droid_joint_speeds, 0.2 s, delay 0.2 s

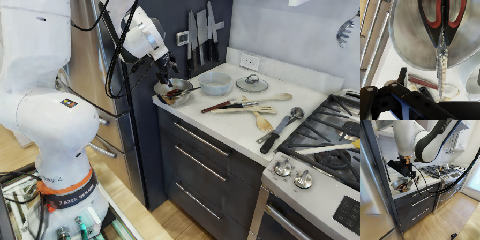R joints 23 19 6 -122 -50 152 134, 572 280 140, 43 -14 -89, 82 48 31, 87. Camera -46 -506 630, 52 63 -58, 76 -65 -2

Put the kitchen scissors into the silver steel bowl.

[-0.01, 0.00, 0.01, 0.00, 0.00, 0.00, 0.00, 0.00]
